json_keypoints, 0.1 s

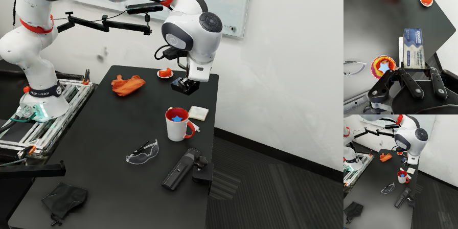R 622 7 197, -18 38 -91, 65 74 18, 51. Camera 725 -924 819, -15 76 -63, 98 19 0
{"arm": {"points": [643.2, -38.4, 305.6, 598.6, -18.8, 190.2, 645.1, 33.8, 203.3]}}

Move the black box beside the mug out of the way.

{"arm": {"points": [669.5, -31.5, 278.0, 628.3, 11.0, 172.5, 650.5, 31.6, 176.6]}}
